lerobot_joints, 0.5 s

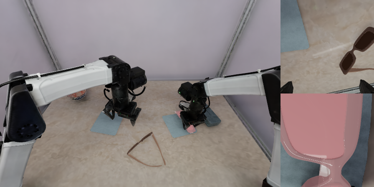R joints 27 114 76 -52 0 13, 320 -240 19, -1 -1 -100, 23 -97 1, 43. L joints -51 125 120 -85 0 -31, 267 75 136, -1 1 -100, -34 -94 -1, 89. Camera -87 3 579, 76 0 -64, 0 -100 0
{"right_j1.pos": 26.6, "right_j2.pos": 113.9, "right_j3.pos": 75.9, "right_j4.pos": -52.1, "right_j5.pos": 0.4, "right_j6.pos": 13.2, "right_grip.pos": 45, "left_j1.pos": -50.5, "left_j2.pos": 125.0, "left_j3.pos": 119.9, "left_j4.pos": -85.2, "left_j5.pos": 0.0, "left_j6.pos": -30.9, "left_grip.pos": 94}

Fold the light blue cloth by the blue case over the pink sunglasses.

{"right_j1.pos": 26.6, "right_j2.pos": 113.9, "right_j3.pos": 75.6, "right_j4.pos": -52.0, "right_j5.pos": 0.4, "right_j6.pos": 13.2, "right_grip.pos": 40, "left_j1.pos": -50.5, "left_j2.pos": 125.0, "left_j3.pos": 119.6, "left_j4.pos": -85.2, "left_j5.pos": 0.0, "left_j6.pos": -30.9, "left_grip.pos": 95}
